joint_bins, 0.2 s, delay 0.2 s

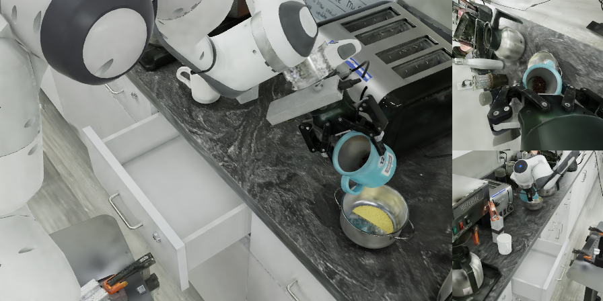R joints 16 14 1 -122 -55 126 12, 584 25 129, 25 -64 -73, -55 53 -65, 84. Camera 79 -459 888, 30 60 -74, 89 -45 0

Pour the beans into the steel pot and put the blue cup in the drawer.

128 133 121 127 94 132 174 128
